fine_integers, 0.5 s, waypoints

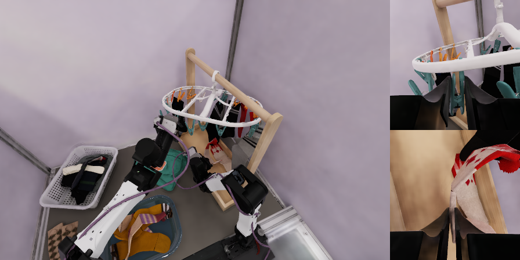R 418 -309 78, 82 -47 -34, -16 -75 64, 4. L 410 -155 469, 70 -64 32, -61 -77 -20, 17. Camera -59 -41 916, 63 -26 -73, -38 -92 0
41766,-30922,7810,21125,2452,12019,429,41012,-15535,46851,14400,-7442,21794,1702

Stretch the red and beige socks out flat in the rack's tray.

40996,-31719,7201,21013,2320,11657,0,41027,-15516,46846,14396,-7445,21794,1170
